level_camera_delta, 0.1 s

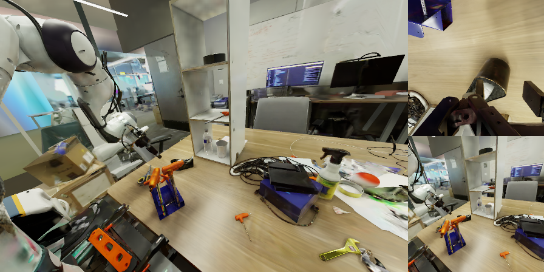R -334 427 679, 56 82 -5, -50 39 77, 45. Camera 552, -4 42 91, 99 10 0

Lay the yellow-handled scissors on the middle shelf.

R449523511467481519500
